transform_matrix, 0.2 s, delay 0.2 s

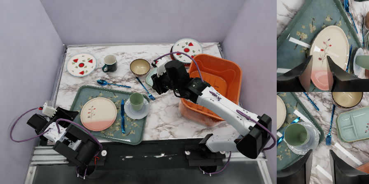R 280 -53 234, 60 54 -59, 67 -75 0, 32. L 200 383 73, 85 -17 -50, 29 -64 71, 27. Camera -167 35 948, 49 0 -87, -1 -100 -1
right matrix: 0.441 0.667 0.601 0.280 0.396 -0.745 0.536 -0.053 0.805 0.001 -0.593 0.234; gripper: 0.032
left matrix: 0.443 0.293 0.847 0.200 0.749 -0.640 -0.171 0.383 0.492 0.710 -0.504 0.073; gripper: 0.027

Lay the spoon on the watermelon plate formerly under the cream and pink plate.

right matrix: 0.441 0.667 0.601 0.280 0.397 -0.745 0.536 -0.053 0.805 0.003 -0.593 0.234
left matrix: 0.412 0.319 0.854 0.199 0.795 -0.583 -0.166 0.379 0.445 0.747 -0.494 0.087
